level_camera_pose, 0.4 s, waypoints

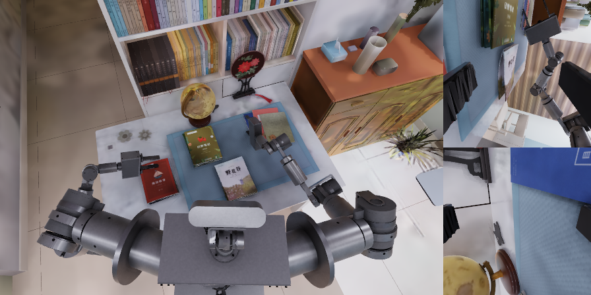R 184 1290 837, -26 51 82, 15 86 -49, 95. L -301 1199 548, 91 29 29, 24 -95 19, 67. Camera 1358, 2 88 47, 100 -2 0
R546822459474551582515586451095 L425800387591529529524405519067

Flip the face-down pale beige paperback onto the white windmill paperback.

R561823462469551580518586452096 L425800387591529529524405519066
